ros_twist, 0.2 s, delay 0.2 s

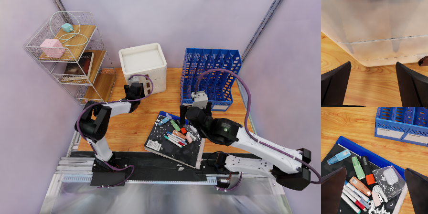R 221 -129 242, 86 13 -49, 15 -99 1, 91. L 462 205 91, 88 20 -42, 20 -98 -4, 67. Camera -114 11 860, 51 2 -86, 2 -100 -1

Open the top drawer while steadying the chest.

right_twist: {linear: {x: 0.066, y: 0.063, z: 0.036}, angular: {x: 0.06, y: -0.09, z: 0.18}}
right_gripper: {position: 0.051}
left_twist: {linear: {x: 0.055, y: 0.061, z: -0.007}, angular: {x: -0.03, y: 0.02, z: -0.30}}
left_gripper: {position: 0.065}
